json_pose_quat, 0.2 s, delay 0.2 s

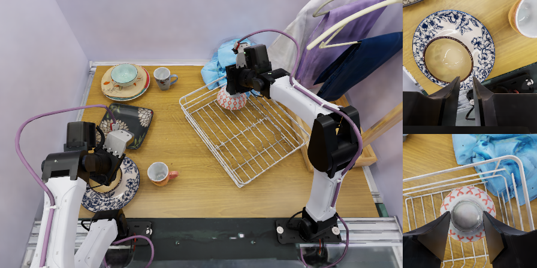R 497 -88 149, 68 34 -65, 39 -92 -8, 50. L 153 315 145, 39 -11 -91, -47 -88 -9, 20. Camera -111 42 853, 49 -1 -87, -1 -100 0
{"right": {"position": [0.497, -0.088, 0.149], "rotation": [0.117, -0.893, -0.164, -0.403], "gripper": 0.050}, "left": {"position": [0.153, 0.315, 0.145], "rotation": [0.005, 0.947, -0.245, 0.208], "gripper": 0.020}}

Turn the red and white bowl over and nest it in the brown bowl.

{"right": {"position": [0.470, -0.072, 0.217], "rotation": [0.256, -0.862, -0.087, -0.429], "gripper": 0.008}, "left": {"position": [0.169, 0.299, 0.193], "rotation": [0.107, 0.950, -0.209, 0.204]}}
